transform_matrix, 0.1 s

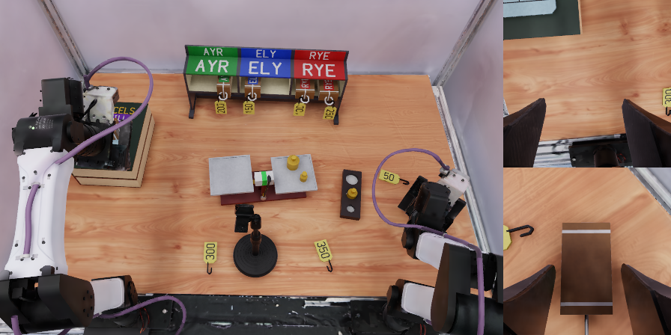R 271 -425 39, 69 -52 -51, -60 -80 0, 67. L 268 329 247, 51 -5 -86, -12 -99 -1, 74. Camera -164 16 965, 50 1 -86, 2 -100 0
right matrix: 0.410 -0.602 0.686 0.271 -0.304 -0.799 -0.519 -0.425 0.860 0.005 -0.510 0.039; gripper: 0.067
left matrix: 0.855 -0.116 0.506 0.268 -0.102 -0.993 -0.054 0.329 0.509 -0.006 -0.861 0.247; gripper: 0.074

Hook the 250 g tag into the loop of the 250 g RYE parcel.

right matrix: 0.415 -0.597 0.687 0.277 -0.300 -0.803 -0.516 -0.427 0.859 0.008 -0.512 0.031; gripper: 0.068
left matrix: 0.855 -0.115 0.505 0.268 -0.102 -0.993 -0.054 0.329 0.508 -0.006 -0.861 0.247
